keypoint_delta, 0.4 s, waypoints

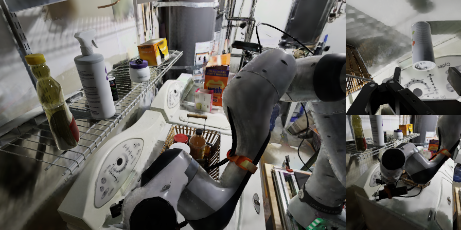R -123 533 333, -27 76 59, -91 1 -42, 65. Camera 650, 0 54 84, 100 0 0

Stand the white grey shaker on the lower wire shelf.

R482546529501502500494500495
